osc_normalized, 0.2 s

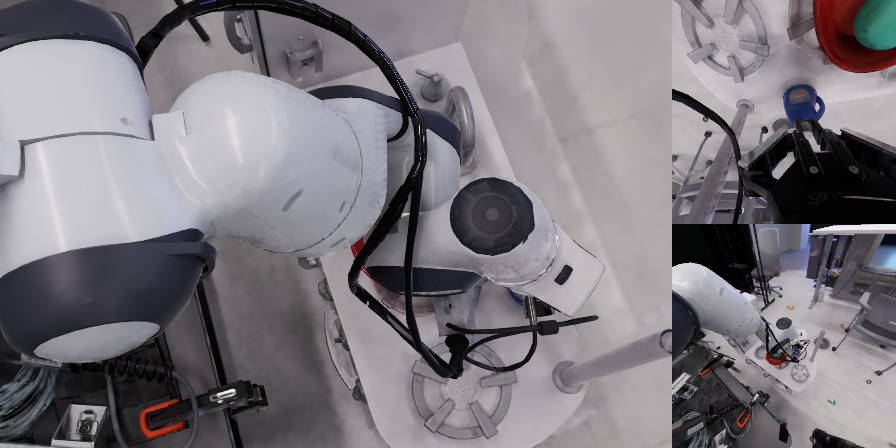R 731 -43 120, 34 -3 -94, 10 99 0, 21. Camera 440 -183 1130, 6 25 -97, 97 -24 0

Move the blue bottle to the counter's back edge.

[0.004, -0.002, 0.003, 0.005, 0.004, -0.003, -0.25]
